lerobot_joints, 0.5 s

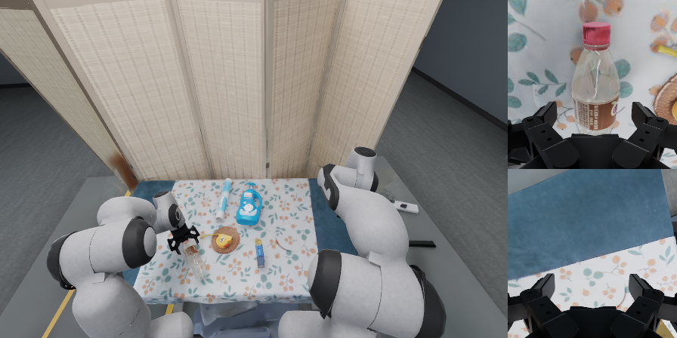R joints -12 -9 -11 -128 -2 119 45, 456 -447 300, 0 0 -100, -93 38 0, 85. L joints 18 13 -11 -138 -9 130 -64, 409 269 74, -31 -20 -93, 54 -84 0, 85. Camera -87 -68 1110, 71 0 -71, -3 -100 -3
{"right_j1.pos": -11.9, "right_j2.pos": -8.9, "right_j3.pos": -11.2, "right_j4.pos": -127.5, "right_j5.pos": -2.1, "right_j6.pos": 118.7, "right_j7.pos": 45.3, "right_grip.pos": 100, "left_j1.pos": 17.7, "left_j2.pos": 12.6, "left_j3.pos": -10.7, "left_j4.pos": -137.6, "left_j5.pos": -9.0, "left_j6.pos": 129.9, "left_j7.pos": -63.9, "left_grip.pos": 100}

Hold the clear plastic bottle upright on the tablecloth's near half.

{"right_j1.pos": -11.9, "right_j2.pos": -8.9, "right_j3.pos": -11.2, "right_j4.pos": -127.5, "right_j5.pos": -2.1, "right_j6.pos": 118.7, "right_j7.pos": 45.3, "right_grip.pos": 100, "left_j1.pos": 16.8, "left_j2.pos": 16.5, "left_j3.pos": -10.8, "left_j4.pos": -139.9, "left_j5.pos": -9.6, "left_j6.pos": 136.6, "left_j7.pos": -63.8, "left_grip.pos": 95}
